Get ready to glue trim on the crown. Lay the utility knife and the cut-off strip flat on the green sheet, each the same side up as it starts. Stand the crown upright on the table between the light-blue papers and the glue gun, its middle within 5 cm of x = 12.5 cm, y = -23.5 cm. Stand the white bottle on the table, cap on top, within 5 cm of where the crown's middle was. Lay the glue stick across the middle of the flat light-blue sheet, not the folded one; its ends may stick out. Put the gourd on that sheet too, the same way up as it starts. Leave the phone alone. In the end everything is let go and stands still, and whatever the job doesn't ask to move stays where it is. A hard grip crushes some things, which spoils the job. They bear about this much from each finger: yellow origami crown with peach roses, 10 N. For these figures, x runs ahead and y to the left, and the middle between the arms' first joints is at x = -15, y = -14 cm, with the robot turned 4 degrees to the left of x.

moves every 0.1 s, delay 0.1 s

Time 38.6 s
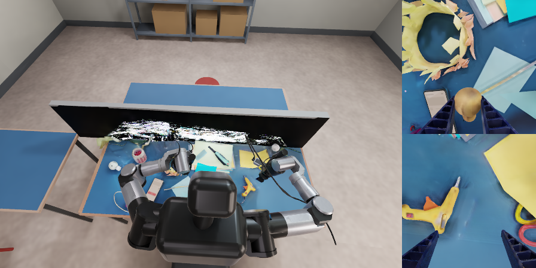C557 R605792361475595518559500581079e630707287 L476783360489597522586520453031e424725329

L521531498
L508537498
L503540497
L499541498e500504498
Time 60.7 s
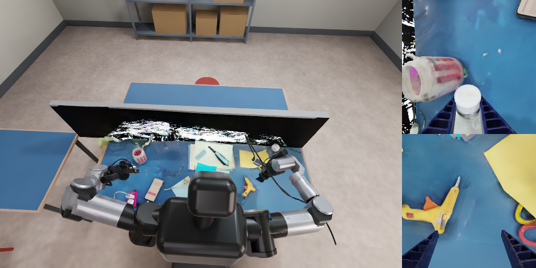C557 R605792361475595518559500581080e630707287 L398792369534579550509550414029e389684293

L561495511495493473490e499518507
L562498512494493473490e500524508
L564498514494492471490
L563499516495492471490
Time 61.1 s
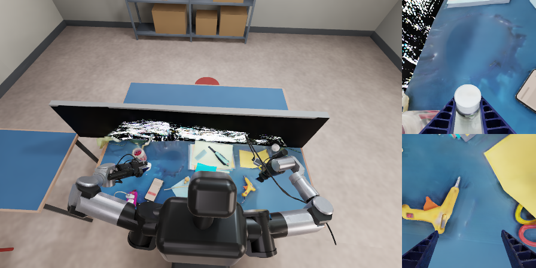C557 R605792361475595518559500581080e630707287 L424789374559564550536535413029e390691298

L559501516494492472490
L555504515494492471490
L551505514494491469490
L536512510496494482490
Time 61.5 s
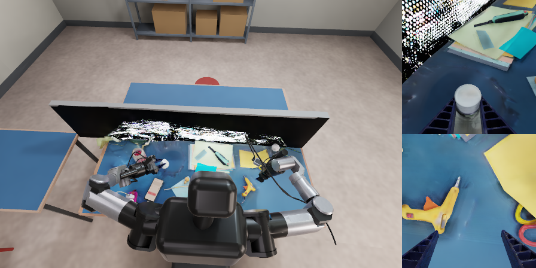C557 R605792361475595518559500581080e630707287 L449790381575538554556508417029e393705305

L526517507499498495490
L511519505
L504523501
L497521500
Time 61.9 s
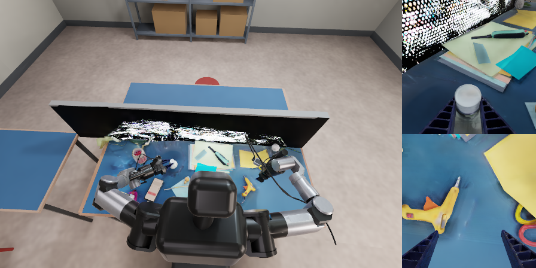C557 R605792361475595518559500581080e630707287 L458796384577530556559500419029e398717308

L499518499
L498510500
L499504499
L499502499
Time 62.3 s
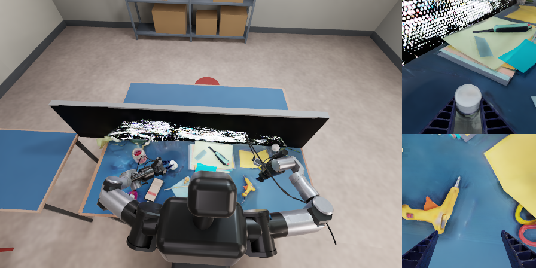C557 R605792361475595518559500581080e630707287 L458801384577530557559501419029e400722309

L499502498
L499502498
L499502498
L499502499
L499502499
L500502499
L500501499
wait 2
L500501499499501500532
L500500499499500500532
L496488497500500500526
L493473497501500499507
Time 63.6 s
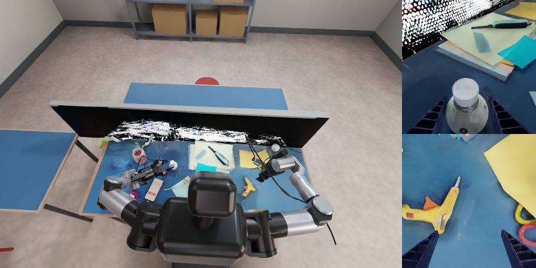C557 R605792361475595518559500581080e630707287 L457802383577532556559500419055e399720309

L489466496501500499505
L491463494
L488459492501500499513
L488457491501500499511
